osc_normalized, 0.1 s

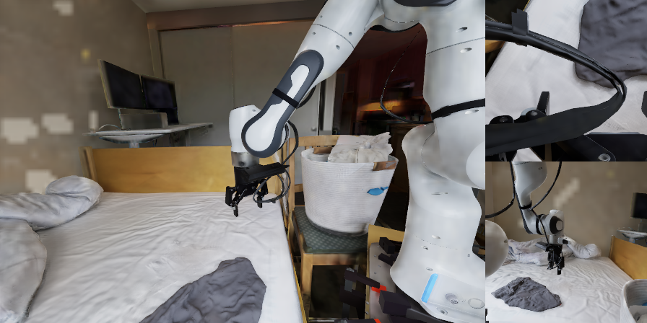R 469 59 230, -2 -2 -100, 45 89 -2, 89. Camera 142 568 558, 54 -81 -24, -83 -55 -4

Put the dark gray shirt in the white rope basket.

[0.000, 0.000, 0.000, -0.005, -0.002, 0.001, -1.00]
